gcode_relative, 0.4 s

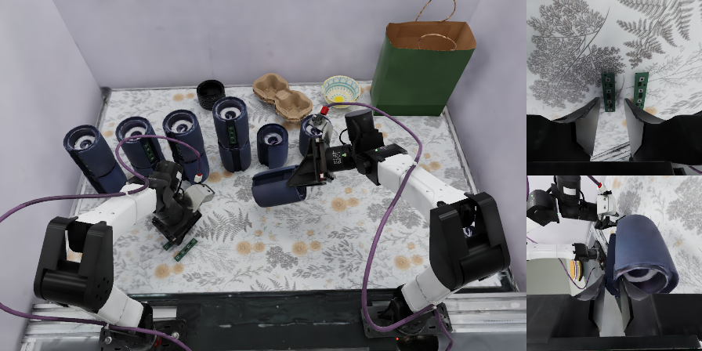R 288 -64 192, 13 93 -34, 37 -37 -85, 18. L 245 240 26, 13 -14 -98, -73 -68 0, 34. Camera -178 11 952, 54 -1 -84, -6 -100 -3

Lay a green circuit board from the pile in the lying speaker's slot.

T1 G91 G1 X0.4 Y-0.2 Z-0.7 A-0.1 B0.1 C-0.1 S0.0
T2 G91 G1 X0.0 Y-0.5 Z-7.8 A0.0 B-0.2 C0.0 S34.9
